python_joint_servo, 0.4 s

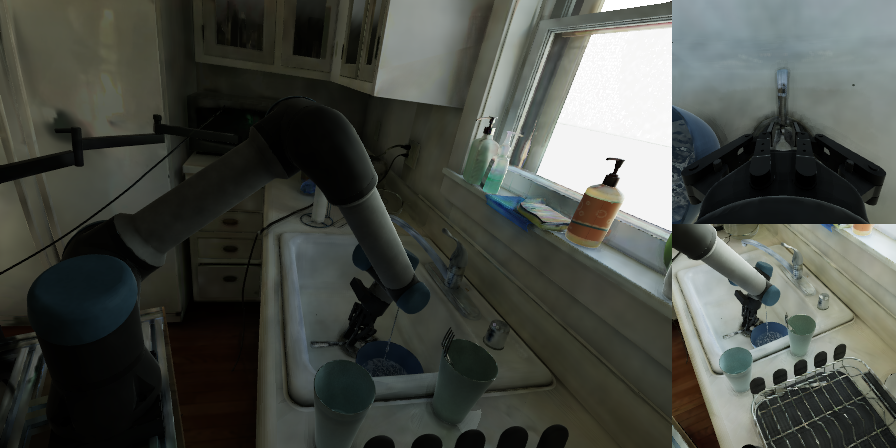R joints -184 -35 89 -116 -90 193, 560 98 -169, -46 4 -89, 27 96 -10, 28. Camera 82 -461 525, 50 76 -42, 86 -49 14
arm.servo_j([-3.210, -0.617, 1.559, -2.030, -1.568, 3.377])
arm.gripper.move(0.028)

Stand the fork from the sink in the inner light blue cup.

arm.servo_j([-3.211, -0.616, 1.558, -2.031, -1.570, 3.374])
arm.gripper.move(0.000)
